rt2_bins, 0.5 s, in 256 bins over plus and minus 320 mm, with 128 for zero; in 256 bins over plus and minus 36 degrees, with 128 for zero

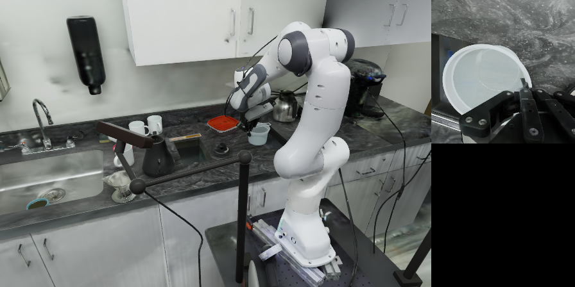R 495 -25 103, 8 -19 -98, -19 96 -20, 3. Camera -610 534 763, 82 -28 -50, -33 -95 0

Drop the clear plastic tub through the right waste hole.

0 142 85 124 127 127 133 255
